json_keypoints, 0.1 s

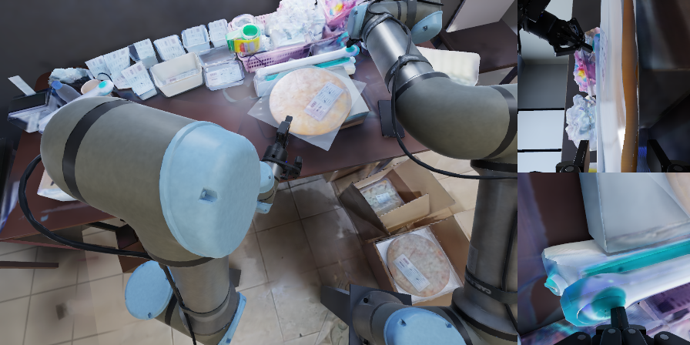R 894 -151 137, 21 43 -88, -29 88 37, 0. L 553 33 87, 98 -20 -2, -2 1 -100, 52. Camera 82 0 759, 38 15 -92, 16 -98 -9
{"right": {"points": [869.5, -203.4, 242.4, 897.1, -160.2, 133.4, 891.3, -142.5, 140.8]}, "left": {"points": [435.7, 57.7, 88.9, 552.6, 33.7, 50.9, 553.8, 33.2, 122.8]}}

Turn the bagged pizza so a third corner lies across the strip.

{"right": {"points": [869.4, -204.4, 238.5, 896.4, -161.3, 129.3, 890.7, -143.6, 136.7]}, "left": {"points": [459.1, 105.0, 88.4, 568.1, 56.4, 50.6, 569.1, 55.6, 122.2]}}
